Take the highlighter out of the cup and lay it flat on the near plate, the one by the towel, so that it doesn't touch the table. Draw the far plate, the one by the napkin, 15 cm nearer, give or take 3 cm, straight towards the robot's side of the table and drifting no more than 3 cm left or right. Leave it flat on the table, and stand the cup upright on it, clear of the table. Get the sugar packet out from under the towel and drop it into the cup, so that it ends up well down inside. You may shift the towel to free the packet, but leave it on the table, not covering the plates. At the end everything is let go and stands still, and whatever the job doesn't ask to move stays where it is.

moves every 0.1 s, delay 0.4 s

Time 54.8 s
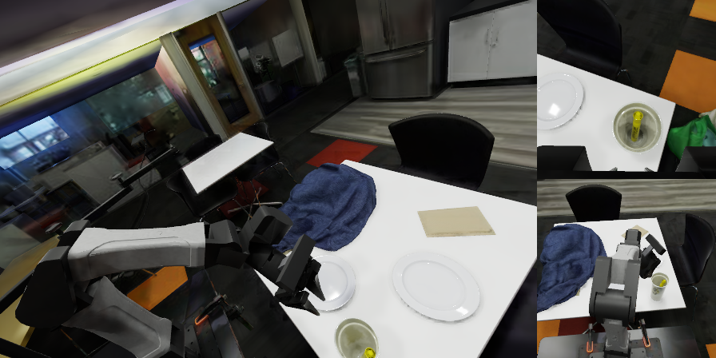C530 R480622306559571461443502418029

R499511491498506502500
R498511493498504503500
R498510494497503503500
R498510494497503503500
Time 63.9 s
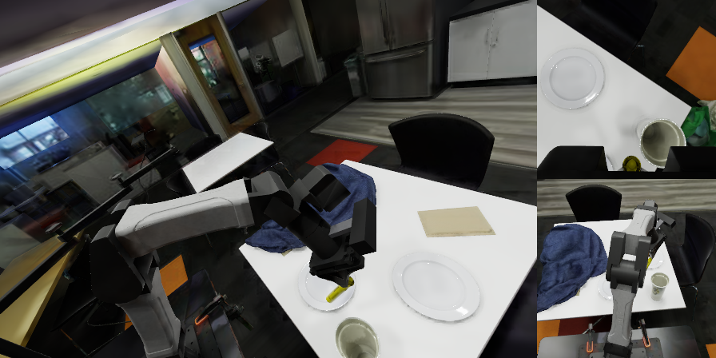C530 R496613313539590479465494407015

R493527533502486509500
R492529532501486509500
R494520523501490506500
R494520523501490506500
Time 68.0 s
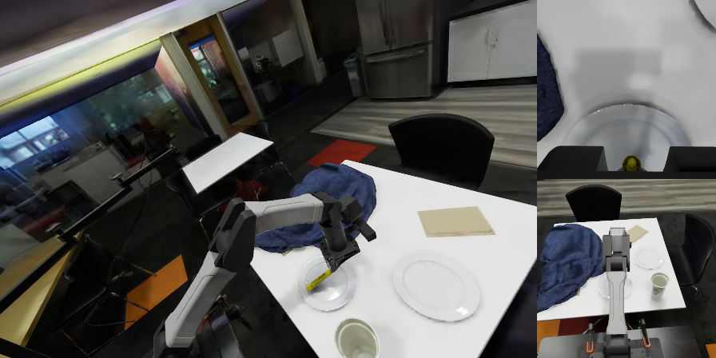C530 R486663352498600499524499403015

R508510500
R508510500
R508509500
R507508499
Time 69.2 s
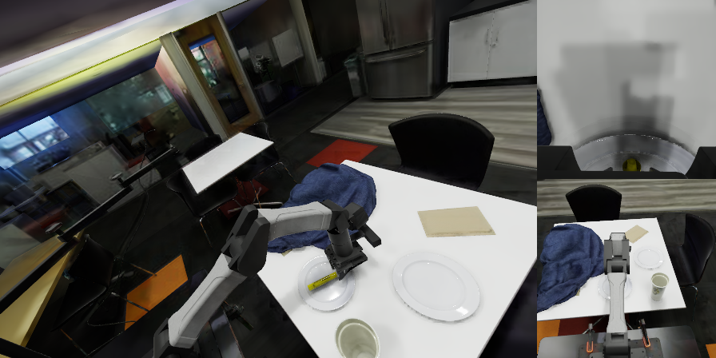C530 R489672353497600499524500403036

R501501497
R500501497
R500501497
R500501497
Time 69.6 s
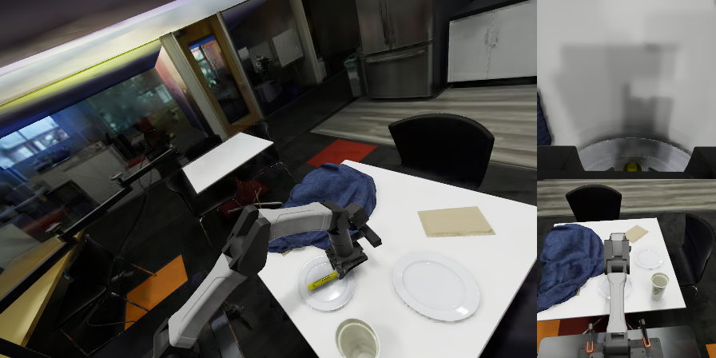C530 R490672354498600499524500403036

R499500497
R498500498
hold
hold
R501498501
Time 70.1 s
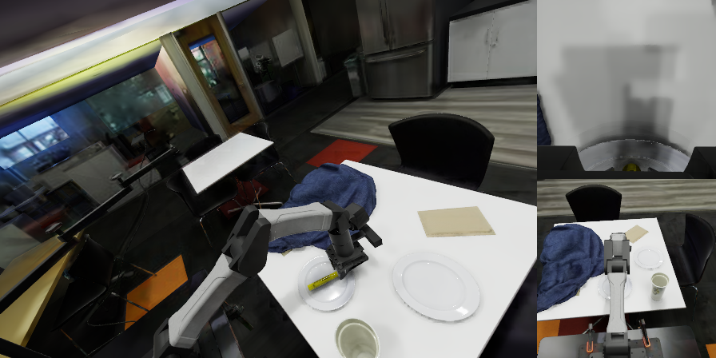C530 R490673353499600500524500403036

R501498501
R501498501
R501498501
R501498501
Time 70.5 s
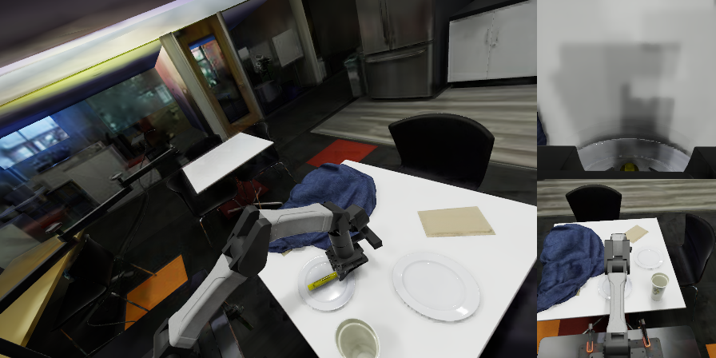C530 R489673353498600499524500403036

R501498501
R504482508502499497500
R507465515503498495500
R502459516502492496500
R498454518502486496500
R490459518501479498506
R480467515500475502506
R472473511498473505506
R468478508497472506500
R470481506500471504505
R474481507503471501500
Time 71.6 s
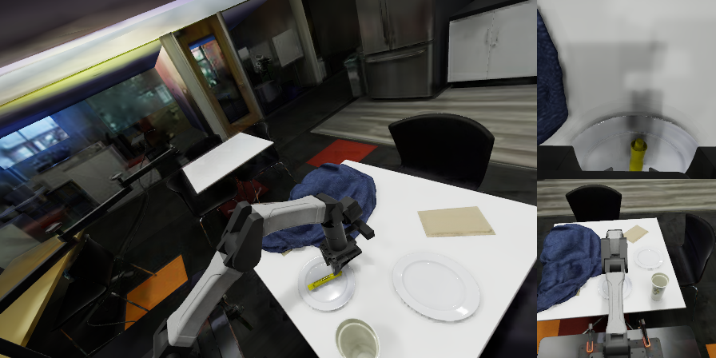C530 R484665356495600497538499407043

R479481509505470499505
R483483512507470497500
R483486514507470497505
R480488514507470498500
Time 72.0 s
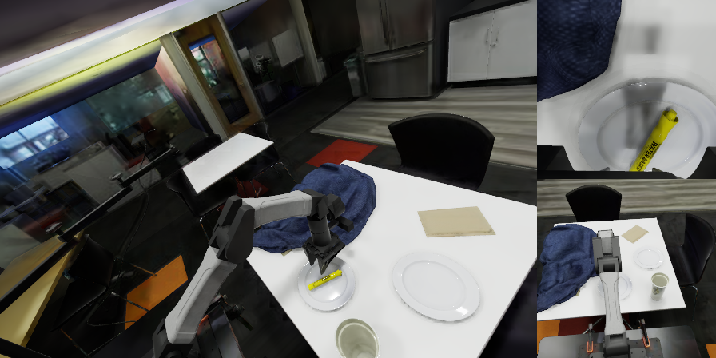C530 R472663356487599491561501421048

R480490514507470499505
R480491515508470499500
R481491516509470498500
R480490516509470498500
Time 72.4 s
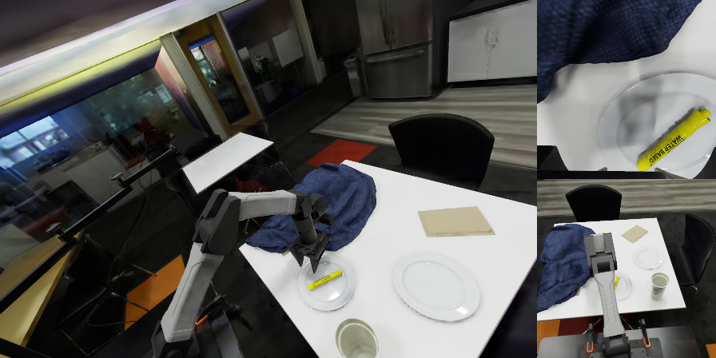C530 R466662358491599493581503442053

R479490516508470499505
R479491517508470499505
R479492517508470499506
R479492517508470499500
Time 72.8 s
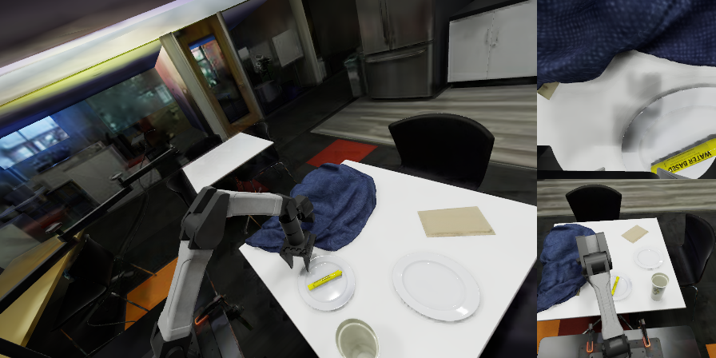C530 R460664360493600496593505464056

R479491517508470499505
R479491518508470499500
R478492518508470499505
R478492518509470499500
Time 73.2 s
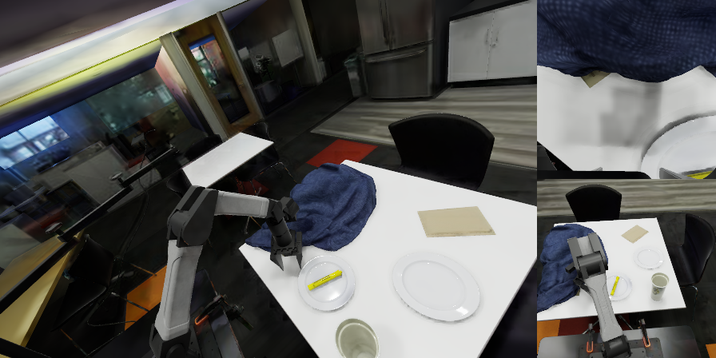C530 R451665364494600501600506495063

R477493518508470499505
R477493518508470499500
R484492516507478499500
R491490512506485499500
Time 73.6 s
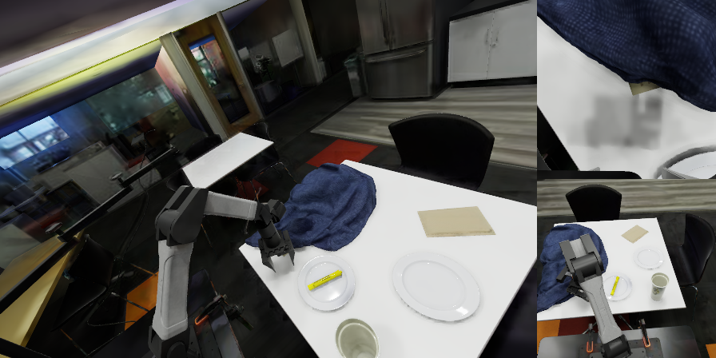C530 R445665367494600504598505520068

R501495519505492499500
R505500528504495499500
R508503538504496499500
R508507541502497500500
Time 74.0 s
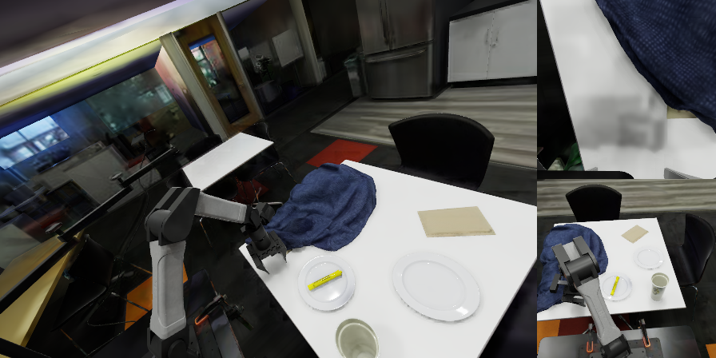C530 R438666369492599507589504545071

R505509536500497501500
R505507535
R506504537
R509502542
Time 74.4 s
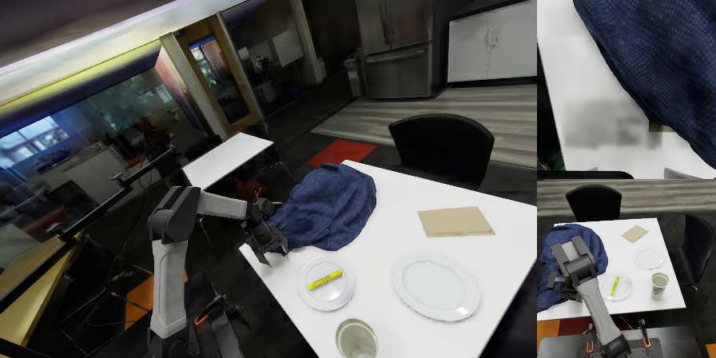C530 R442666377494599511588500548071

R510500543
R509500541
R505501528
R501500511
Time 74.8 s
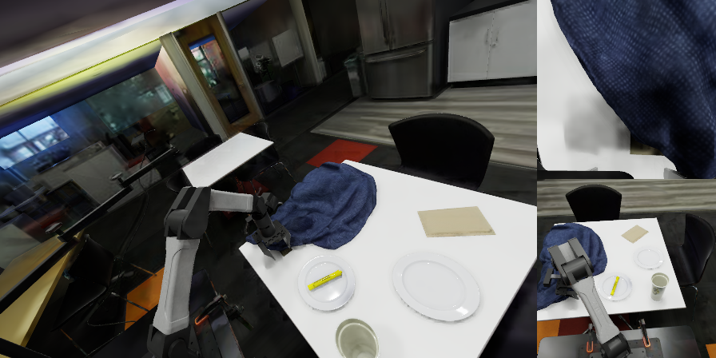C530 R445668387492599508587503549071

R498498496
R497497490
R496494491
R500486497
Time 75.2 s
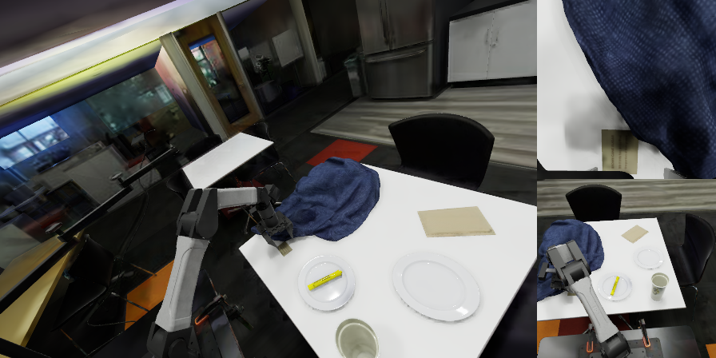C530 R448667396493599511587501549071

R504480502505499499500
R505478502505499499500
R505480501504499499500
R503482499504499499500
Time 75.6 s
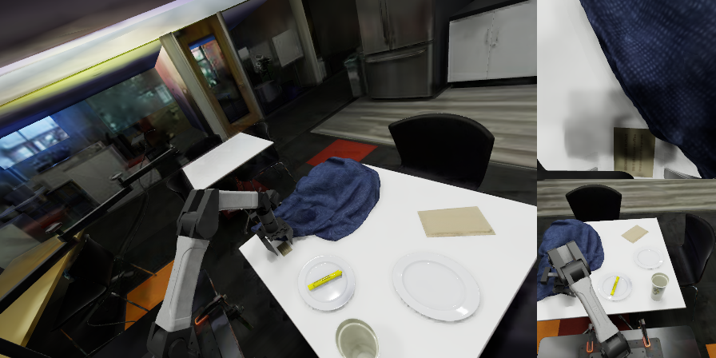C530 R445671390491599506587505549071

R502484499504499499500
R502484501504499499500
R504485505504499499500
R504485507504499499500
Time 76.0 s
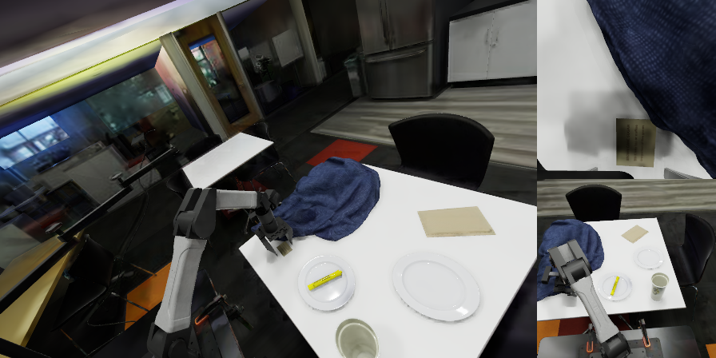C530 R446669389491599507587504549071

R503485507504499499500
R503485507504499499500
R503485507504499499500
R503487506504499499500
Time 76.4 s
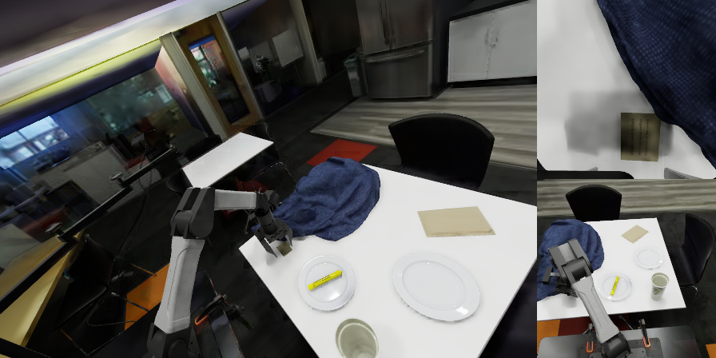C530 R446669387491599507587504549071

R502493504
hold
R499503499
R499503498
R499503499
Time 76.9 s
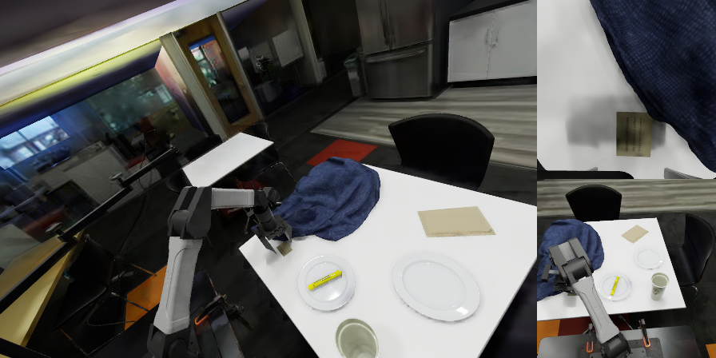C530 R447664389493599511587501550071

R499502499
hold
hold
hold
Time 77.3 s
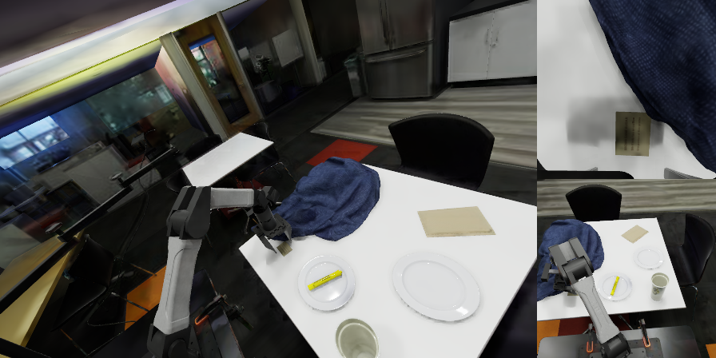C530 R446665389492599511587501550071

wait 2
R499509504499502500500
R498516507499503500500
R498519509499504500500
R498523508499504500500
R497524506498503501500
R497522505498502501500
R497518505
R497517505
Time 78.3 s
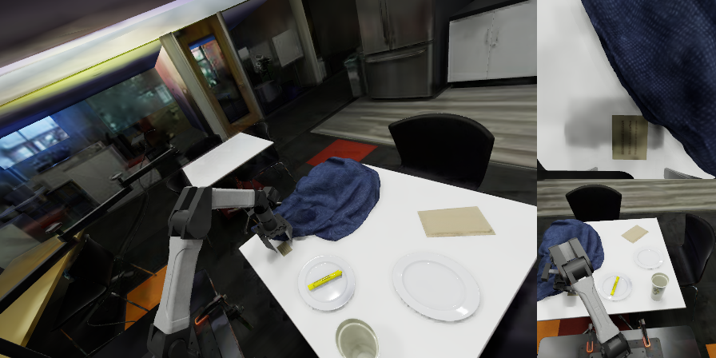C530 R447667390493599512588500548071

R497517506
R497519505
R496520504
R496517504
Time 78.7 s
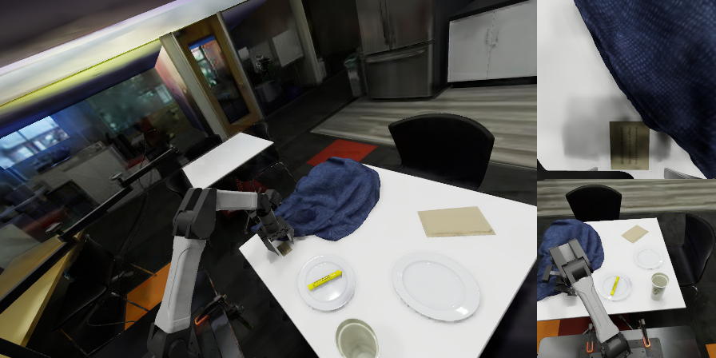C530 R447670390493599512588501547071

R496514504
R497512504
R497511504
R497511504
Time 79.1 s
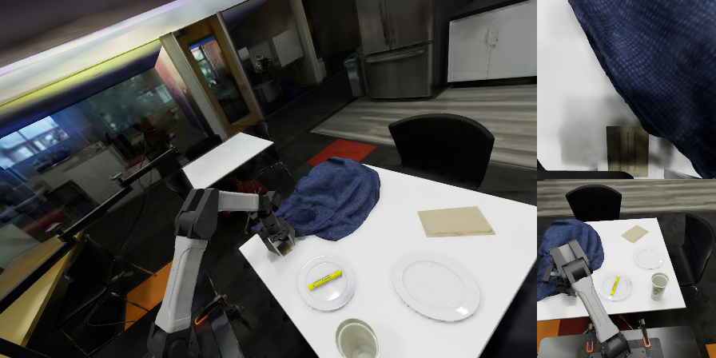C530 R447673391493599512589501546071

R496509502
R497507501
R497506501
R496507500
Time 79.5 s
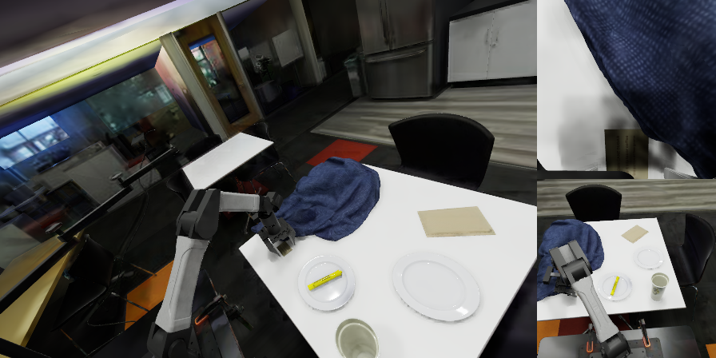C530 R447674391493599512589501546071

R497506500
R497506500
R497506500
R497506500
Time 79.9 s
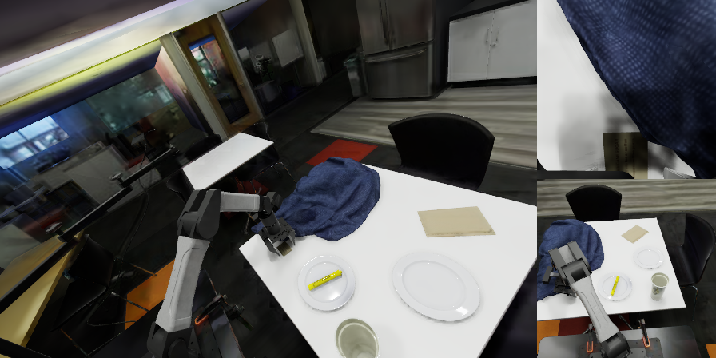C530 R447674392494599511590501545071

R497506500
R497506500
R497506500
R497506500500499501495
R497506500500499501495
R496506500500499501490
R496506499500499501490
R497506499500499501490
R497503497500499501490
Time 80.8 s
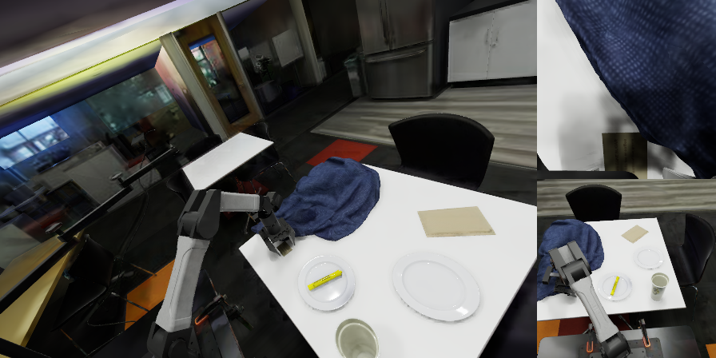C530 R447674392494599511590500545066

R496503496499499501490
R497504496499499501490
R497504495499499501490
R497504495499499501495
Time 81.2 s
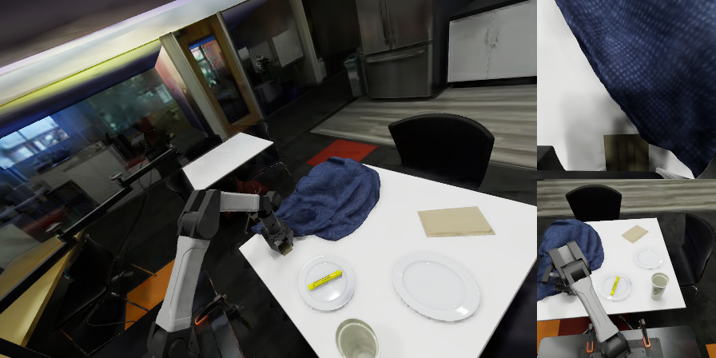C530 R447674393494599512589500545047

R498503495499499501490
R498504495499499501495
R498504495499499501495
R498504495499499501495
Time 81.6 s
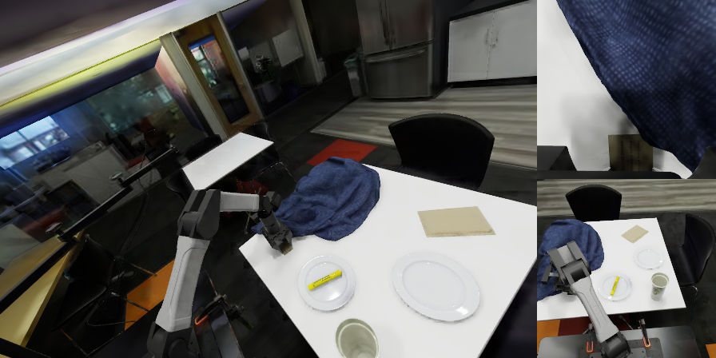C530 R447674393494599512589500545043

R498504495499499501505
R498503495
R498504495
R498504495
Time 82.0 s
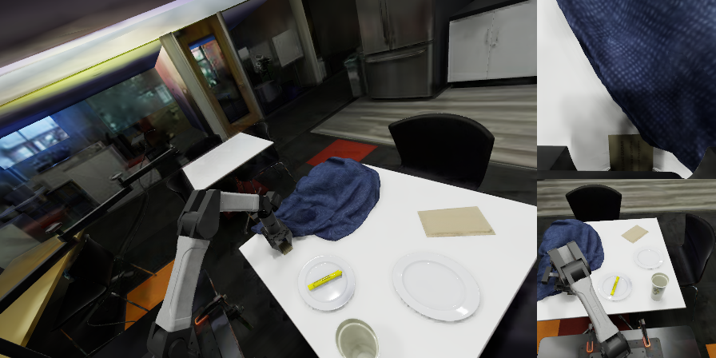C530 R447674393494599512589500545043

R498504495
R498503495
R498503495
R498504495
R498504495
R498503495
R498504495
R498504495
R493490496500499500500
R488476496501498500500
R492464486499500500500
R496453478498502501500
R506443471502508500500
R513438469507514498500
R522439466512519497500
R527444465516523497500
R526449463517524498500
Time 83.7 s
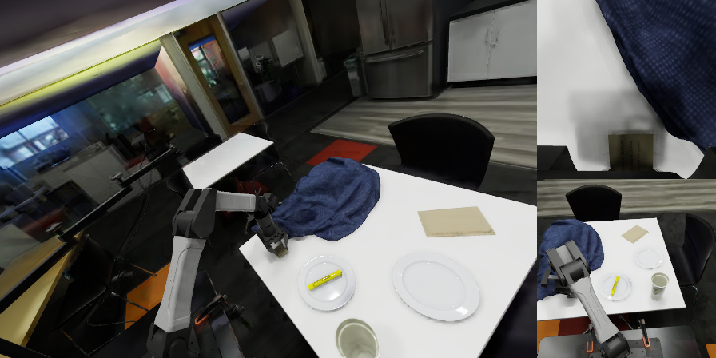C530 R441669386490599506589506546043

R523451462516524499500
R521452463517524499500
R520453463517524499500
R519454462517524499500
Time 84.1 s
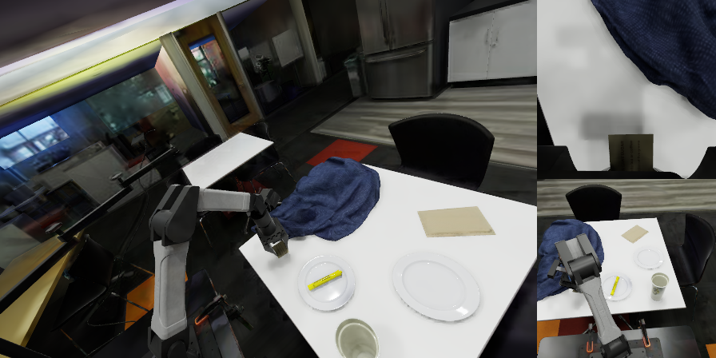C530 R449656376495597522596499528043

R518455461517524500500
R516458461517523500500
R515461461516522500500
R509470472512516500500
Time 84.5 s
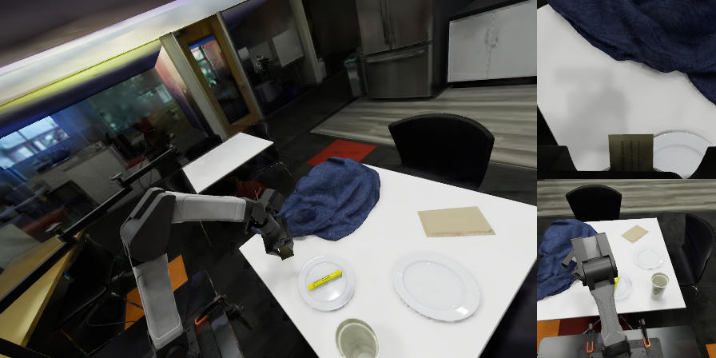C530 R456646365502592538600496504043

R507473471512516501500
R507473466514518502500
R508472460515521498500
R511471460514522493500
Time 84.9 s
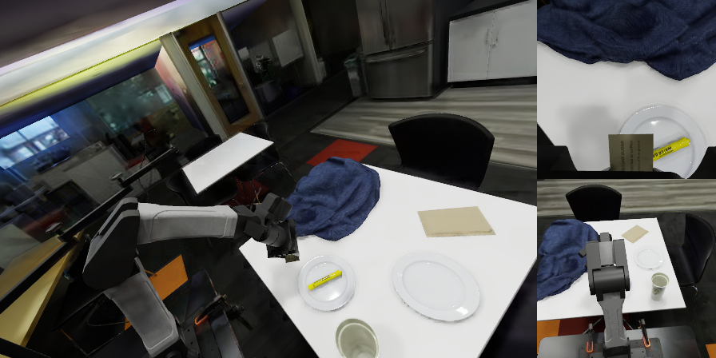C530 R462638355511586549598497483043

R509474461512521491500
R509478460511522491500
R510482457510523491500
R510484456509523491500
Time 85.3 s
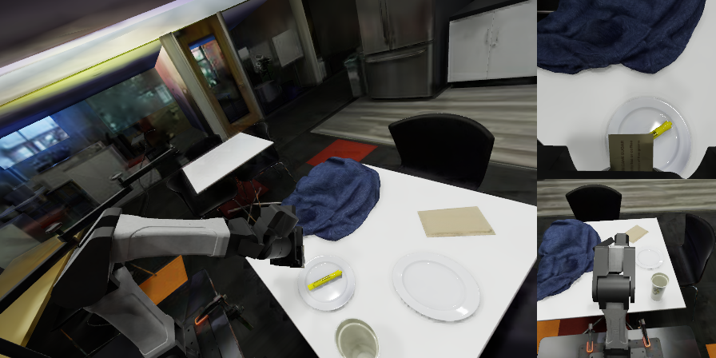C530 R467633346521579557594500465043

R511486455509523490500
R511487455510524490500
R510490454510524491500
R508492455510523492500
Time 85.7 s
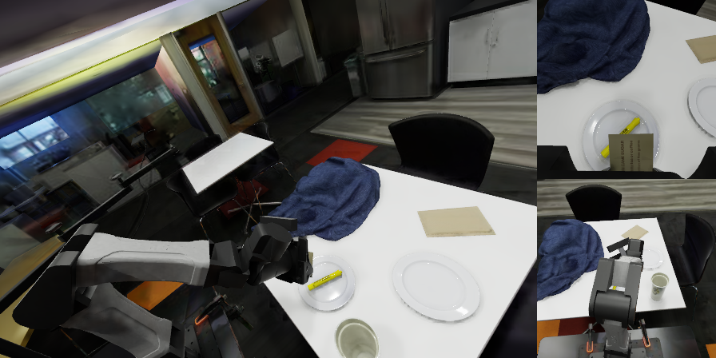C530 R474628333546567559582494443043

R509492455510523492500
R509490455511523491500
R509491456511524491500
R506497458511523493500
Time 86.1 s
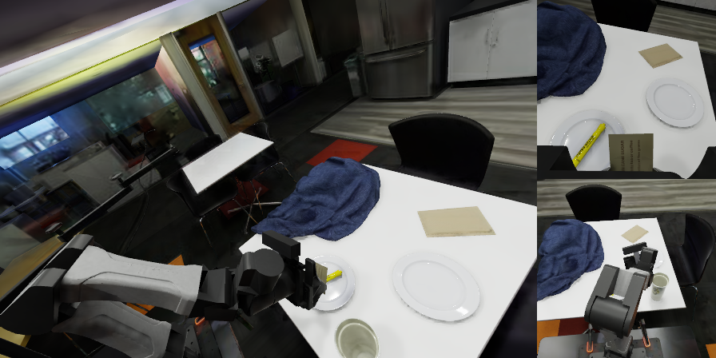C530 R481626319567553552565490425043

R500505470508518498500
R497515473506513502500
R498516475503510501500
R499515474502509501500
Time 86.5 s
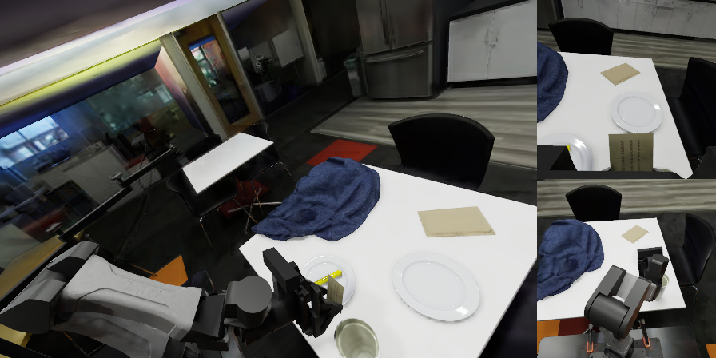C530 R489620307584535541547489412043

R496512481502507502500
R495511485501505501500
R494509488501504501500
R493511488501503501500
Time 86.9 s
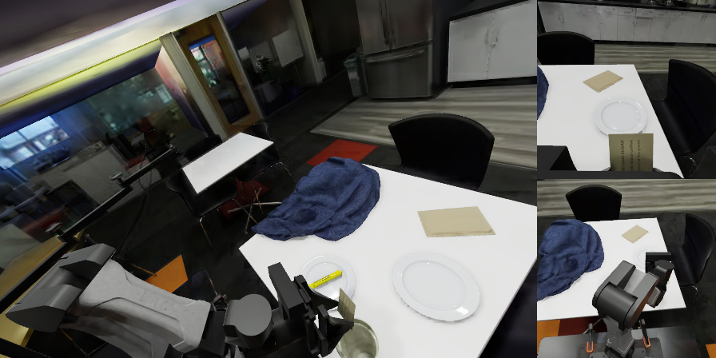C530 R491624301588532535539492408043

R493510489501503501500
R493509489501503501500
R492509490501503502500
R492508490500503501500
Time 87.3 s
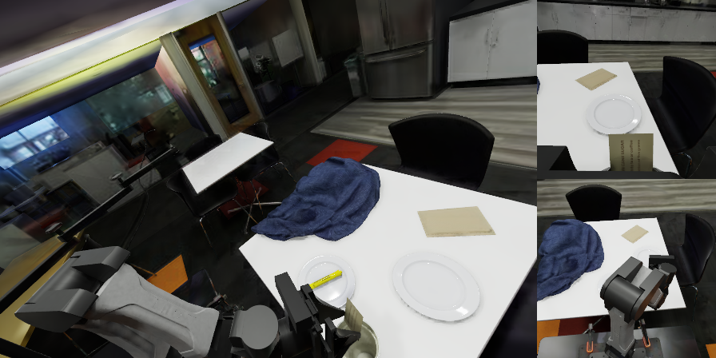C530 R492627299589532533537493407043

R492505491
R492502492
R492501492
R492500492
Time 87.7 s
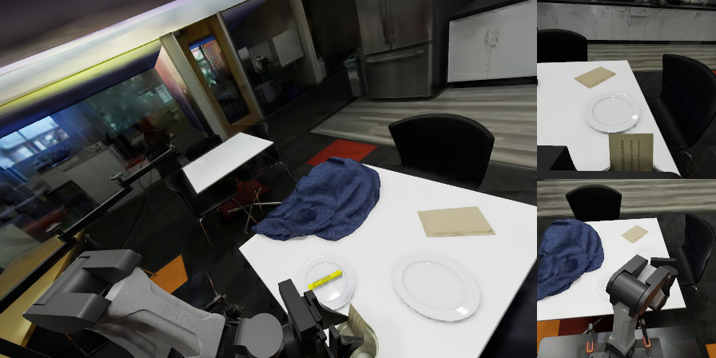C530 R493630298589532533537493407043

R492500492
R492500492500503501500
R495498494
R498494496
R499493498
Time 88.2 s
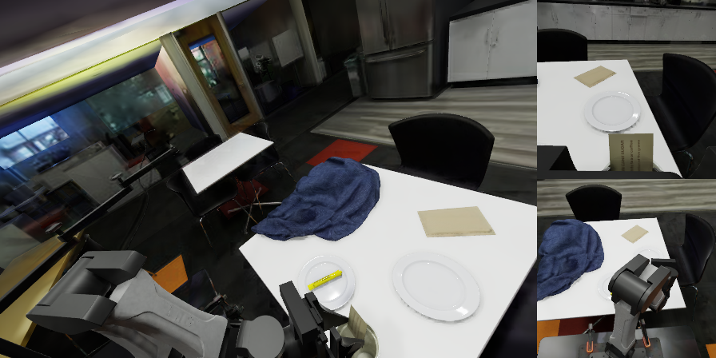C530 R492632297589532533537494407043

R500494498
R500497498
hold
hold
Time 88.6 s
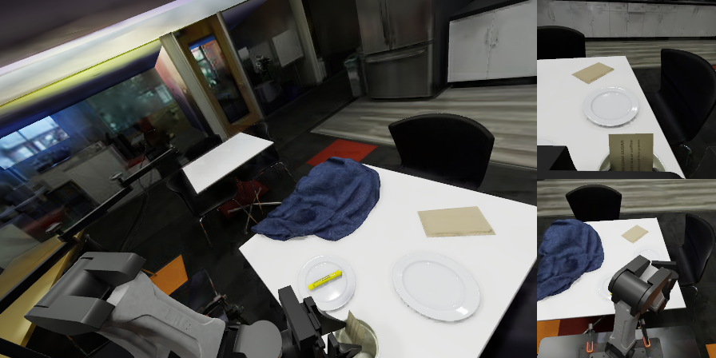C530 R491632296589533532536495407043

hold
hold
R500500500500500500517
R501500500500500500517
